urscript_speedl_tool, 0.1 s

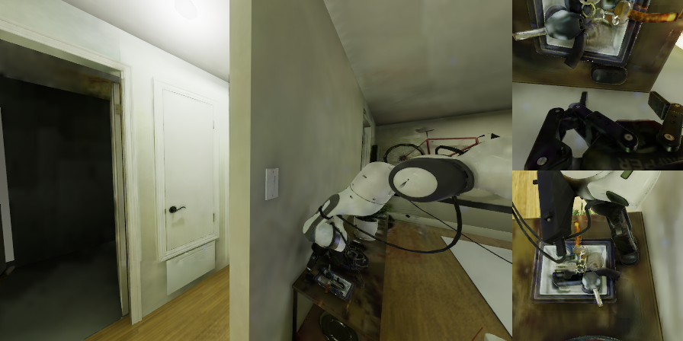R 302 565 748, -23 95 22, -62 3 -78, 88. Camera 643, 0 6 100, 100 -1 0

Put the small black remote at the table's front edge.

speedl(in_tool([0.008, -0.018, 0.023, 0.00, 0.02, 0.00]), a=5)
rq_move(1)
